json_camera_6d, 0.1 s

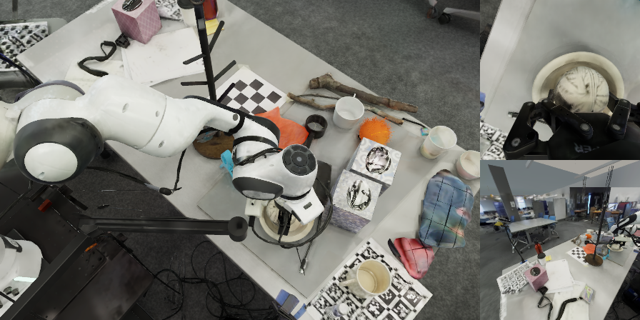R 124 153 1023, 2 45 89, 17 -88 44, 87. Camera 1018, -1 -45 -89
{"arm": {"position": [0.124, 0.153, 1.023], "rotation": [-0.985, -0.145, 0.092, 0.171, -0.881, 0.442], "gripper": 0.087}}

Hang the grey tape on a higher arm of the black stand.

{"arm": {"position": [0.119, 0.149, 1.017], "rotation": [-0.986, -0.148, 0.083, 0.169, -0.883, 0.438], "gripper": 0.087}}
